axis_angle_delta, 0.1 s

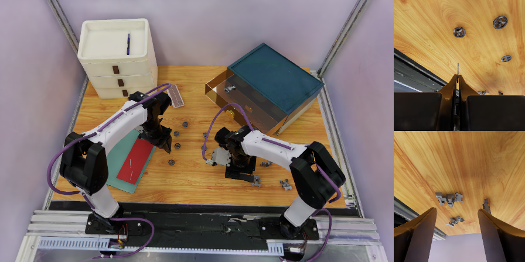R 192 -183 48, 0 -15 -99, 98 -19 2, 61. L 249 131 115, -4 -6 -100, 86 -51 -1, 0. Camera -164 1 957, 51 2 -86, 3 -100 -1

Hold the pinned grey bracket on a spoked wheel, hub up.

right position: -1.5 -1.6 -0.2; rotation: -0.88 0.47 0.09 5.5; gripper: 6.2
left position: 0.4 0.9 1.0; rotation: 0.72 -0.68 0.14 4.7; gripper: 0.0
